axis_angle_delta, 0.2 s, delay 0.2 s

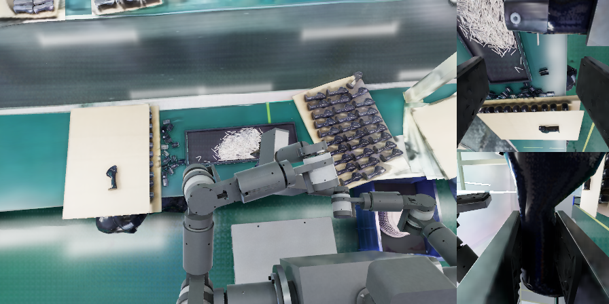R 323 186 191, 14 97 19, 2 19 -98, 17. L 373 192 243, 12 34 -93, -98 18 -7, 55. Camera 168 293 1139, 27 -2 -96, -8 -100 0

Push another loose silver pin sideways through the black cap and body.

right position: -0.2 0.1 0.4; rotation: 0.67 0.68 0.30 0.6; gripper: 0.0
left position: 2.0 -0.1 0.3; rotation: -0.06 -0.74 -0.66 0.1; gripper: 5.6
